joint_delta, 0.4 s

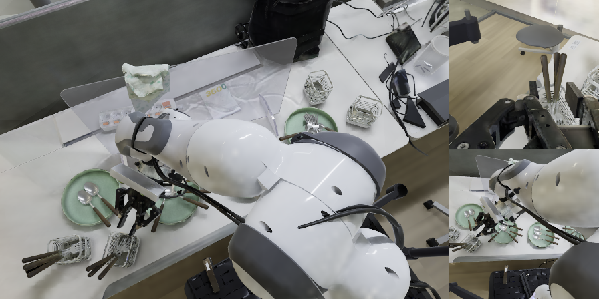R joints 18 13 4 -130 64 106 35, 347 364 245, -49 74 -46, 83 56 0, 37. Camera 138 173 1039, 34 -17 -92, -45 -89 0

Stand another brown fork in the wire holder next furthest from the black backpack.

R468470463477381469473509
